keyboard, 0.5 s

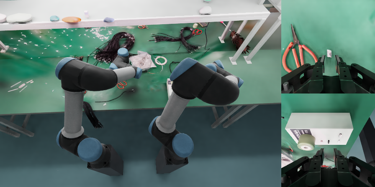R 295 920 662, -71 70 0, 0 0 -100, 22. L -132 1019 809, 0 100 0, 68 0 74, 21. Camera 1049, -1 85 53, 100 1 0

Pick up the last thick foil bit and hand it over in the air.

L> f5
